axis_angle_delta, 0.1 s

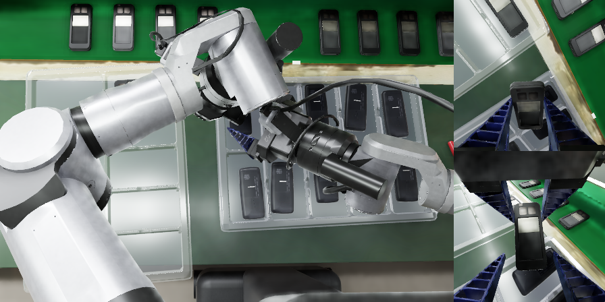R 366 122 84, 49 76 -44, 86 -50 8, 73. L 396 177 106, 18 16 -97, 87 -49 8, 47. Camera 144 196 862, 18 -6 -98, -1 -100 6

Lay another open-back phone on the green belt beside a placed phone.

right position: 0.1 0.2 -0.1; rotation: 0.17 -0.63 0.76 0.2; gripper: 7.4
left gripper: 3.6
